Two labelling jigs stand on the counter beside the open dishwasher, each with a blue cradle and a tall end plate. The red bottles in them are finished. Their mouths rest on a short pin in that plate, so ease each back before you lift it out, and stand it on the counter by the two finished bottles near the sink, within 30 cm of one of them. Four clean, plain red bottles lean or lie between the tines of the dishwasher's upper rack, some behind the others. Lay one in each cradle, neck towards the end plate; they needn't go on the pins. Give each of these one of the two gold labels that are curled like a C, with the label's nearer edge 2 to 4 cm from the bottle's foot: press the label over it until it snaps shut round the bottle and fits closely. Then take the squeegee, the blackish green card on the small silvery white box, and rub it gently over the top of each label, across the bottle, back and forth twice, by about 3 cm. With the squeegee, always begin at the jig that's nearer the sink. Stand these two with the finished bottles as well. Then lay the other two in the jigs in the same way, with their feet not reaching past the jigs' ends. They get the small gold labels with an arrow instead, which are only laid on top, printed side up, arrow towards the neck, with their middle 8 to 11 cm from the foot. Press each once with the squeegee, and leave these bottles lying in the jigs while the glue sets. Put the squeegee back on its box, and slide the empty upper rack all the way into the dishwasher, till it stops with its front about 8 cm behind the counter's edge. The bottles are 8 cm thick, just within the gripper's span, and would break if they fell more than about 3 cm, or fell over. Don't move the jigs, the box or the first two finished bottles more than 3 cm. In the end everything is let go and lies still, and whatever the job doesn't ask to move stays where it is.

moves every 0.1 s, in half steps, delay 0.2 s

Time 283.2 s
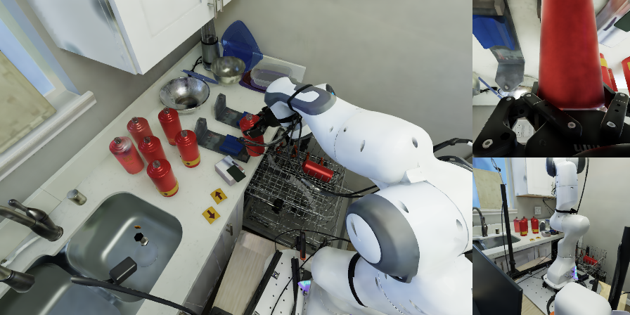C556 R513670406437571531456500410084e569577280

hold
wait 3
R503512499
R505524498
R506538496503498499490
R507548494
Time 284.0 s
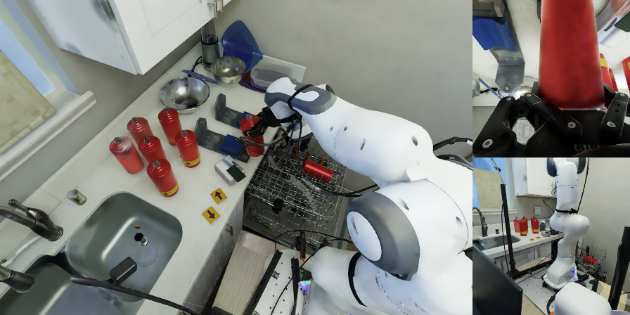C556 R513670407436571531456500410084e569577280

R503542492
R501530492
R482518502497498486490
R464514510490498471490
R448514515483500460490
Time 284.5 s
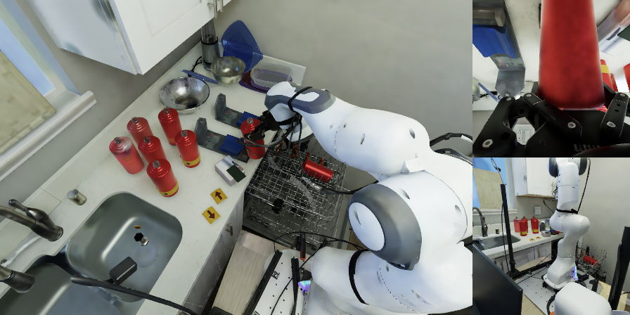C556 R515676407437571531456500410084e571578284

R437516521479500458490
R434518529479502460490
R438520535478502462490
R444528537476502461490
R449534534472502460490
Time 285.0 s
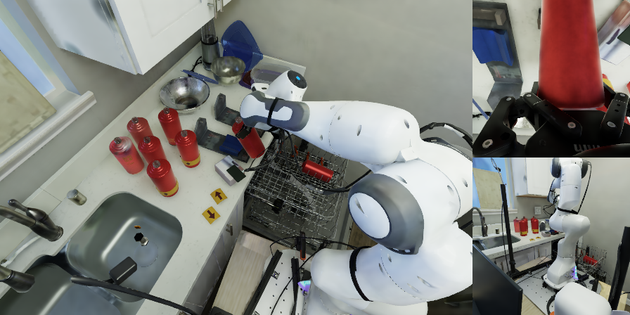C556 R507677409457587524457504410084e572579290

R455538535470502459490
R458542533471502457490
R460546532472502455490
R459550530472502455490
R462556528472502454490
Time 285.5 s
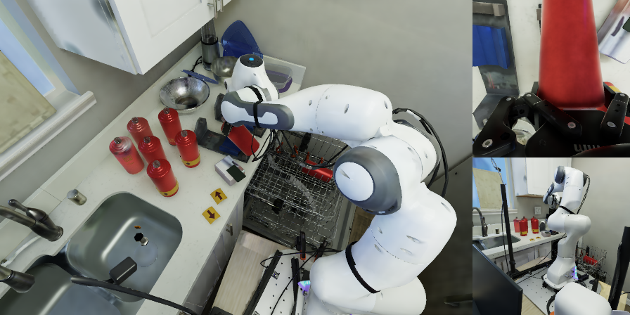C556 R495682414483598512457504410084e571589310

R462558527472502454490
R468564524474502461490
R469566521478502468490
R482554515484500479490
R489554513488500487490
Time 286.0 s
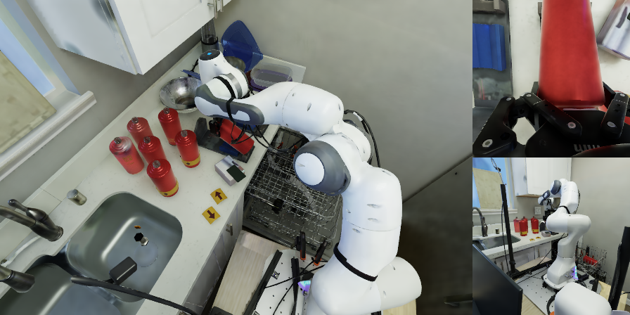C556 R487689418509600499457503410084e557606326

R490552509490500492490
R493550508491500495490
R497544503494498493490
R496542499494498493490
R500540496494496493490
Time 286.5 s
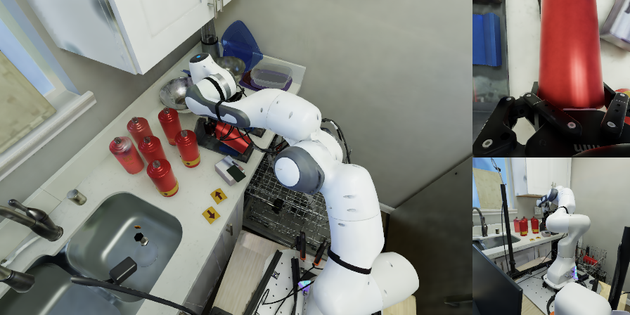C556 R484695421513599495456502410084e549619331

R500540496494496493490
R500542494494496493490
R502542494494496493490
R502542494494496493490
R505538493494496493490
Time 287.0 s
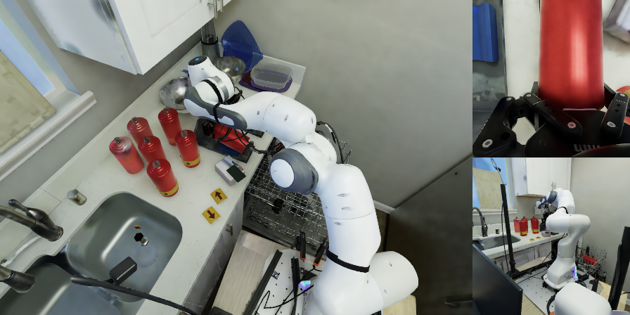C556 R482698423513599495456501410084e547622333

R505532491494496493490
R508528490494496493490
R510526489494496493490
R511524487495496492490
R511524487495496492490
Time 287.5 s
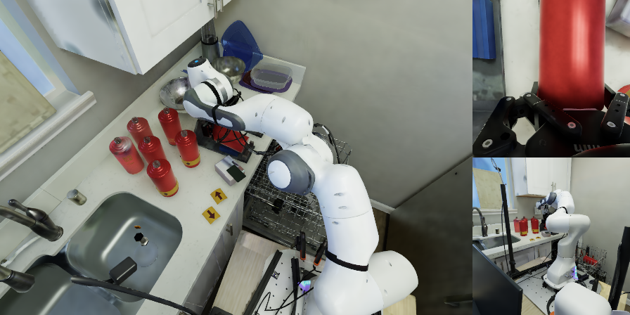C556 R481701423513599495456501410084e546625333

R511522487494496493490
R510516491496496494490
R508506496
R507500498
R504496500
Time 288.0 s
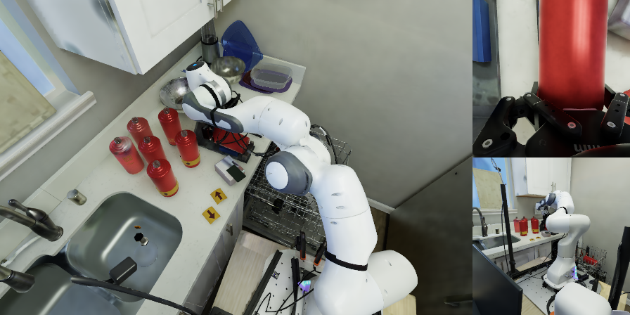C556 R481703422515599494456501410084e545626333

R504496501
R504496501
R502496501
R502496501
R502496501
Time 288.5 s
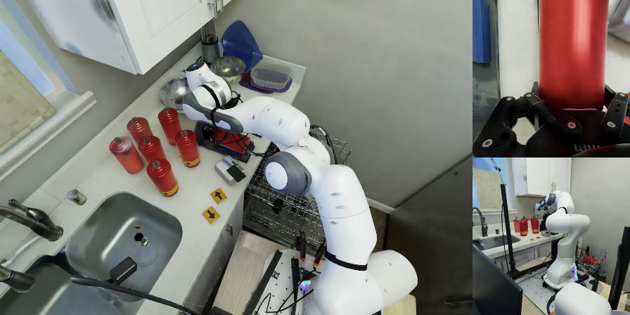C556 R482704422516598493457501410084e544627333

R502496501
R500496500
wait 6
R501498498500500500514
hold
hold
hold
R501478496
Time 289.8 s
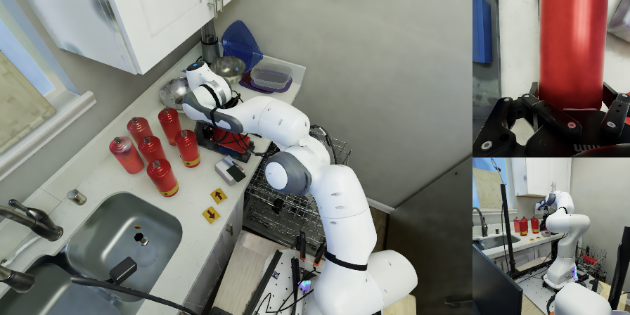C556 R482703422516598493457501410088e544626333

R503458497
R518432487499500504500
R532418482502500507500
R561412463502502511500
R587412445501502515500
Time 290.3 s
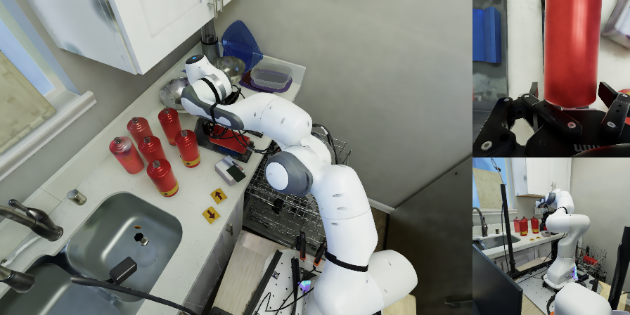C556 R483697422517598494458502409088e544625333

R604416432504502518500
R614420423506502519500
R619426416506502517500
R618432411506502517500
R584464429507502511500
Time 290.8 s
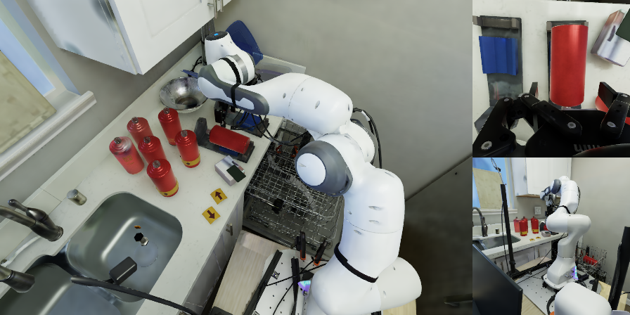C556 R497674419506600497457500410088e560602323

R552492447506502507500
R518516464505500504500
R496528477502500505500
R490528488502500507500
R491524495502502507500
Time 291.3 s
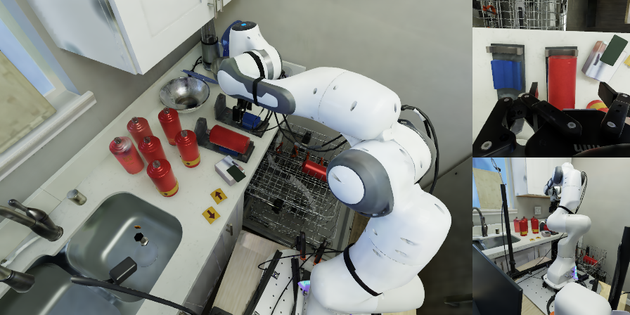C556 R511664410503600499457501410088e569587307

R495516496502502507500
R497508497
hold
R498496499
R498496499
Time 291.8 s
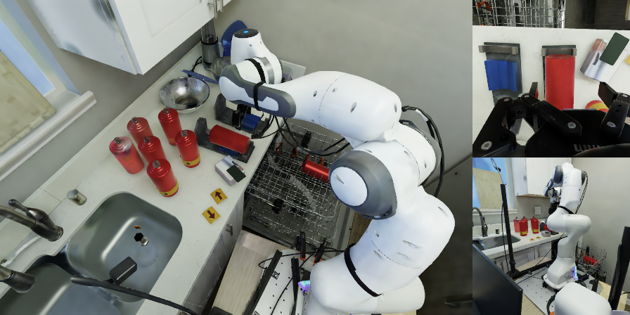C556 R510668409500600500456500410088e569586306

hold
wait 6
R505508510e501504509
R525530535502502501500e505512521
R557562570506506500500e513522539
R598604609509510499500e523536560
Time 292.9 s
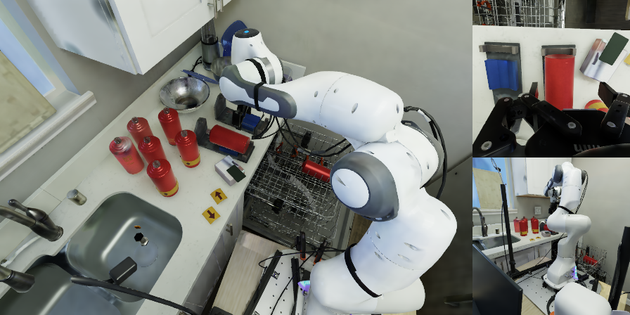C556 R510667409500600500456500410088e570586306

R641648637512512496500e532552580
R677686651515514495500e541566596
R630646610510508495500e532556576
R646664601511508493500e537564578
R668680594514506490500e543574580
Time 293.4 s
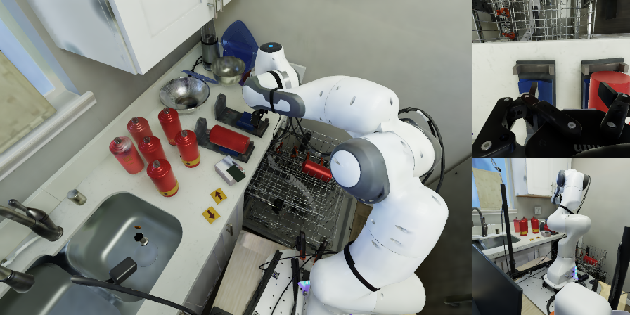C556 R533687428500600507449506414088e575592315

R629638571512504492500e532558559
R661672562512502490500e541574567
R681696548513500488500e552588568
R638652532510500489500e538570553
R655678513508498490500e548584556
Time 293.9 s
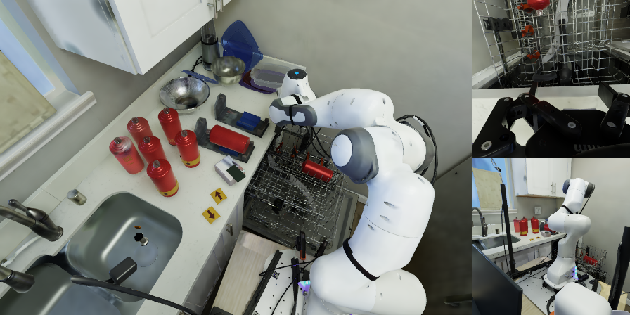C556 R563717442504599515445515418088e583603327

R662690494509494488500e551592553
R678706474509492486500e558604551
R627660474506492489500e544582537
R612654463505490493500e543584533
R595638456505488493500e537580527
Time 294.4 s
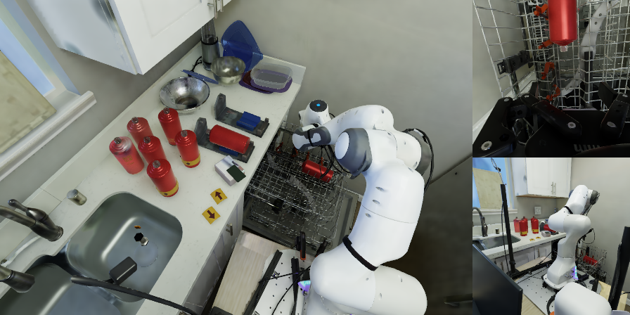C556 R594746442510597521446523419088e592615335

R590630448505488493500e534576523
R575618447502488494500e532568518
R549590459501490496500e522554515
R520554480500492496500e509536510
R500526496500492496500
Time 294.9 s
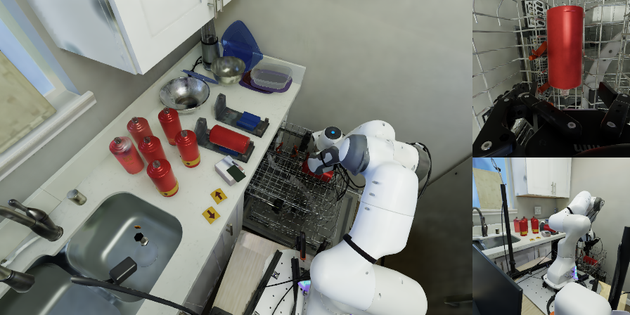C556 R616771432512596524449527418088e601629339

R490512505500494496500
R489508507
R490510505
R490510505
R492510505
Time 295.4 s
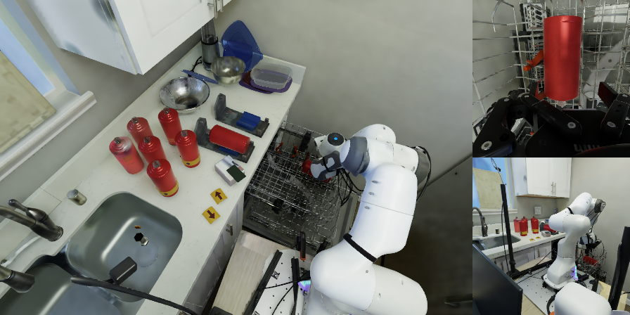C556 R619777429511596525452528417088e604632340

R496510505
R500508504
R504508501
R506506502
R504502500
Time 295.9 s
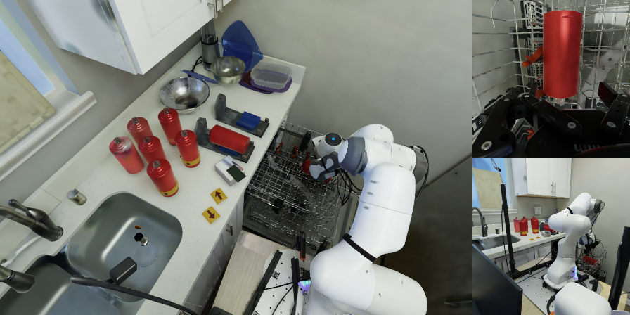C556 R618778430512596525453528416088e603632340

hold
hold
hold
hold
R479510516494500504460
R460520532488498508460
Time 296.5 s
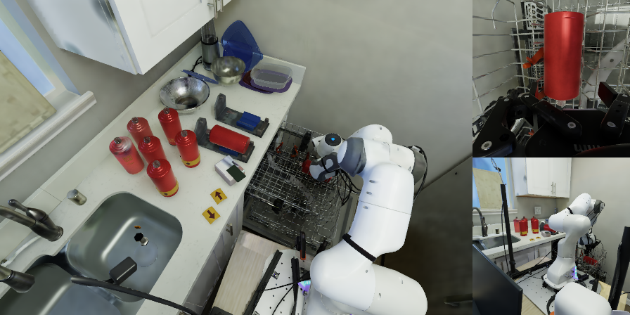C556 R618778430513596525453528416088e602633341

R440528552484498513460
R431536564485498518465
R434540569484496520476
R438546571484496520486
R450550560489496519500
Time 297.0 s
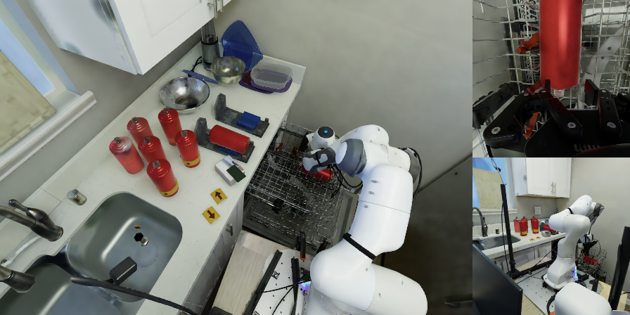C556 R610781435510598517452520415049e602639342

R461554554492498516500
R479558539495498513500
R490560528498498510500
R494556523501496509500
R493550519502496507500
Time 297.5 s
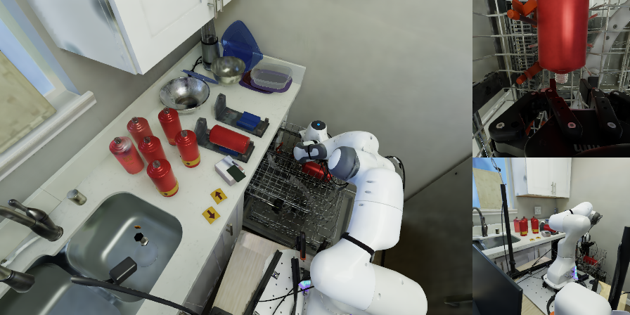C556 R602789443504599509451510413040e601653344

R492540516502496507500
R493526514502496507500
R493520514500496506500
R493516512500496506500
R491516512500498506500
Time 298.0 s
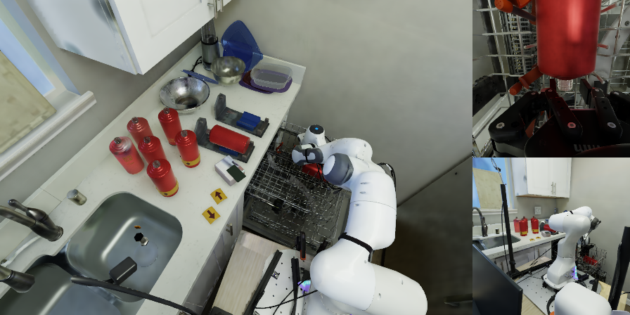C556 R603797445504599510451510413040e600662345

R490520509499498508500
R491522507499496508500
R493518508502496507500
R493512508502496507500
R493506508502496507500
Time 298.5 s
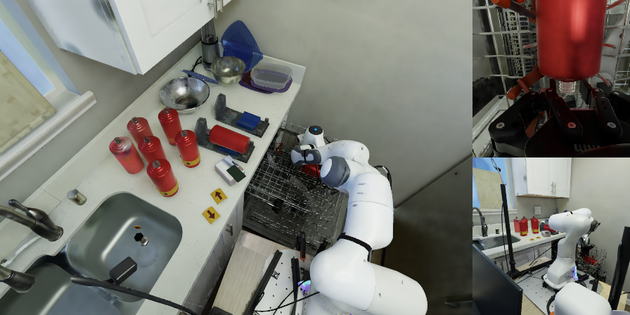C556 R602799445504600509451510413040e599666344

R493502508502496507500
R493500508502496507500
R492500505502498507500
R492500504500498506500
R495500502
